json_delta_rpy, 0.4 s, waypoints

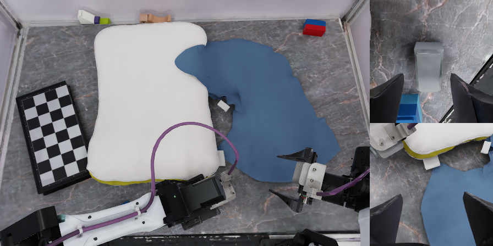R 179 -220 183, 36 85 -39, 93 -29 22, 77. L 121 -14 32, 12 -27 -96, -92 -39 0, 56. Camera 57 -14 884, 34 1 -94, -2 -100 -1

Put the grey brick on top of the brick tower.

{"right": {"position": {"x": 0.0, "y": -0.2, "z": -0.2}, "rotation": {"roll": -0.1, "pitch": 0.1, "yaw": 0.0}, "grip": 0.93}, "left": {"position": {"x": 1.6, "y": -4.7, "z": -13.4}, "rotation": {"roll": -2.1, "pitch": -0.5, "yaw": 0.0}, "grip": 0.65}}
